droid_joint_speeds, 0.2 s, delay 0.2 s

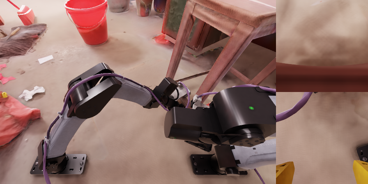R joints 84 62 55 -79 20 106, 73 -153 154, 34 4 -94, -36 -92 -17, 70. L joints -60 133 85 12 9 3, 281 -217 25, 27 -76 -59, -93 -37 5, 69. Camera -87 0 563, 63 0 -77, 0 -100 0

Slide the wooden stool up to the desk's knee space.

[0.00, 0.00, 0.00, 0.00, 0.00, 0.00, 0.25, 0.06, -0.03, -0.03, -0.30, 0.02, -0.04, 0.25]
